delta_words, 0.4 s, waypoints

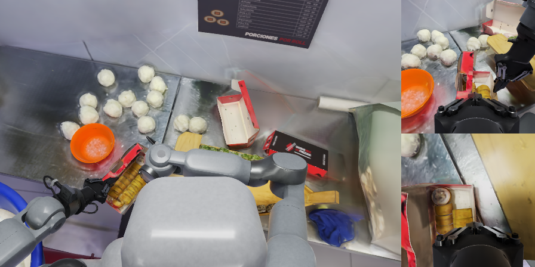R -200 1202 378, -28 95 11, 76 29 -58, 4. L -288 1120 366, 47 64 61, 79 -1 -61, 0. Camera 1253, -1 90 43, 100 1 0

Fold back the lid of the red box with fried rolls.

R tipaway 0 close 4 L left 22 up 2 away 16 tipaway 0
